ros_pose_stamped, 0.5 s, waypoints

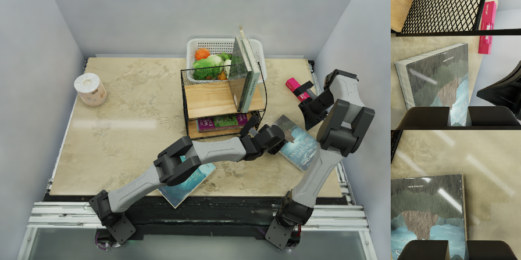R 346 -440 59, -1 27 -96, 62 -76 -22, 0. L 278 -336 66, 59 -61 -53, 33 -42 85, 0. Camera -158 14 939, 49 0 -87, 1 -100 1
right_pose: {position: {x: 0.3458, y: -0.4401, z: 0.0591}, orientation: {x: -0.936, y: -0.324, z: -0.041, w: 0.130}}
right_gripper: {position: 0.0000}
left_pose: {position: {x: 0.2781, y: -0.3363, z: 0.0658}, orientation: {x: 0.820, y: 0.305, z: 0.193, w: 0.445}}
left_gripper: {position: 0.0000}

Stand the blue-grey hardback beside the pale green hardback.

right_pose: {position: {x: 0.3441, y: -0.4271, z: 0.0622}, orientation: {x: -0.923, y: -0.297, z: -0.092, w: 0.225}}
left_pose: {position: {x: 0.2781, y: -0.3362, z: 0.0656}, orientation: {x: 0.821, y: 0.304, z: 0.194, w: 0.443}}
